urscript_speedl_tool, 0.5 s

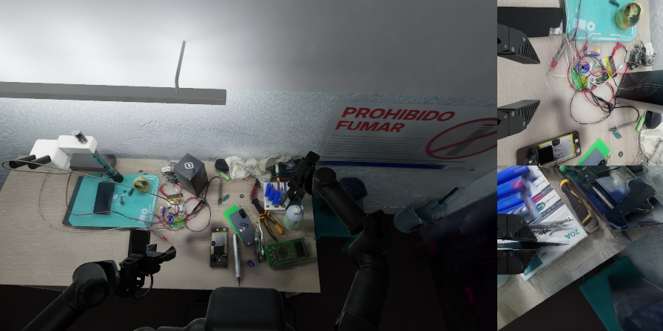R 228 1132 462, 0 100 -1, 82 -1 -58, 12. L -290 1051 219, 7 89 46, 99 -2 -12, 57. Camera 1184, 2 88 48, 100 -2 0

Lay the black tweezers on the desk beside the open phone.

speedl(in_tool([0.007, -0.005, -0.042, 0.00, 0.00, 0.00]), a=5) # right
rq_move(255) # right
speedl(in_tool([-0.008, -0.050, -0.007, 0.01, 0.08, 0.03]), a=5) # left
rq_move(113) # left
